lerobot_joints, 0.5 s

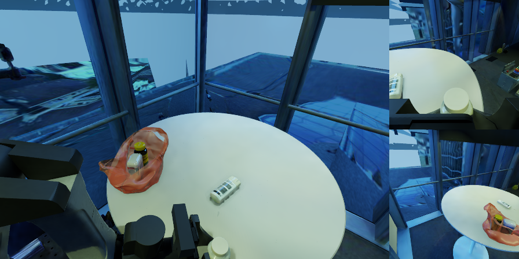R joints -36 116 32 74 0 0, 367 -264 53, 80 -57 -18, -58 -81 0, 52. Camera 151 -358 553, 65 54 -54, 65 -76 4
{"j1.pos": -35.9, "j2.pos": 115.6, "j3.pos": 31.8, "j4.pos": 73.5, "j5.pos": -0.5, "j6.pos": 0.3, "grip.pos": 70}

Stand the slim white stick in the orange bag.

{"j1.pos": -35.9, "j2.pos": 113.4, "j3.pos": 31.7, "j4.pos": 73.2, "j5.pos": -0.3, "j6.pos": 0.2, "grip.pos": 100}
